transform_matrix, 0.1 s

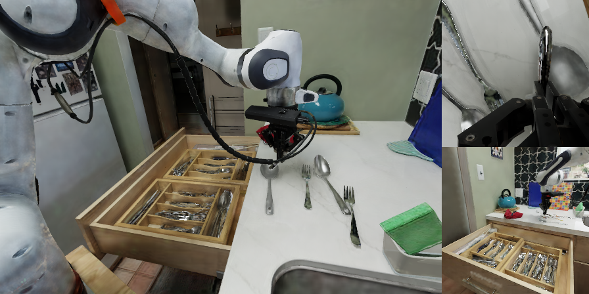R 582 -243 69, -1 -2 -100, 14 99 -2, 9. Camera 6 -451 398, 72 55 -43, 57 -82 -8
matrix: -0.991 0.136 -0.010 0.582 0.136 0.991 -0.016 -0.243 0.008 -0.017 -1.000 0.069; gripper: 0.009

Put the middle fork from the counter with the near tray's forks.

matrix: -0.926 0.378 0.007 0.526 0.378 0.926 -0.015 -0.160 -0.012 -0.011 -1.000 0.082; gripper: 0.000
